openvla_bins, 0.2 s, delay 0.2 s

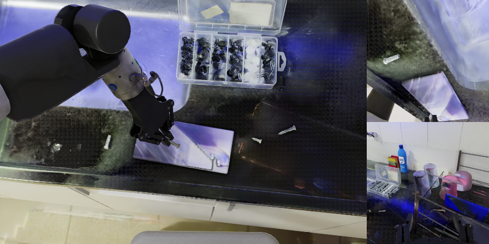R 473 75 606, -30 -80 51, 95 -32 7, 70. L -30 28 830, 39 61 70, 60 -74 31, 5. Camera 861, -4 -27 -96

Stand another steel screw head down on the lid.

128 128 128 128 128 128 255 133 130 127 113 120 103 9
